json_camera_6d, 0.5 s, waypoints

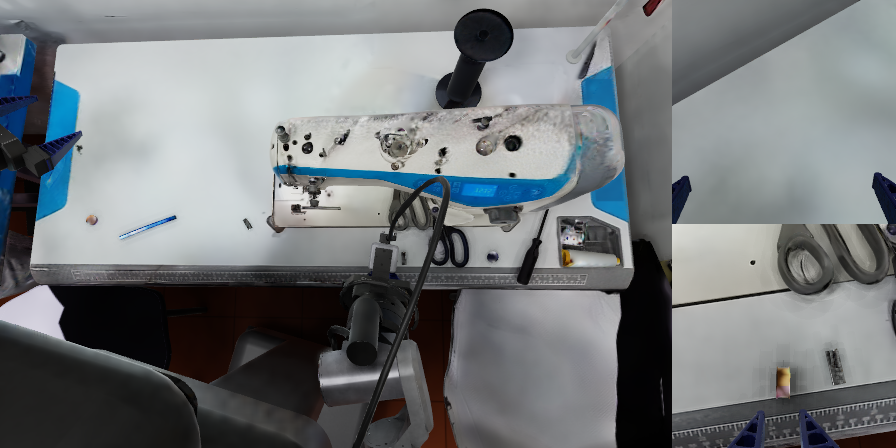R 87 87 789, 13 -40 91, 99 11 -10, 21. L -460 -175 698, 54 -56 63, 79 59 -15, 103. Camera 843, -8 -16 -98
{"right": {"position": [0.087, 0.087, 0.789], "rotation": [0.063, -0.908, -0.413, 0.989, 0.112, -0.096], "gripper": 0.021}, "left": {"position": [-0.460, -0.175, 0.698], "rotation": [0.282, -0.579, -0.765, 0.794, 0.588, -0.152], "gripper": 0.103}}

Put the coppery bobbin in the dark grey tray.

{"right": {"position": [0.093, 0.073, 0.821], "rotation": [0.065, -0.909, -0.412, 0.989, 0.114, -0.097], "gripper": 0.022}, "left": {"position": [-0.460, -0.175, 0.698], "rotation": [0.282, -0.579, -0.765, 0.794, 0.588, -0.152], "gripper": 0.103}}
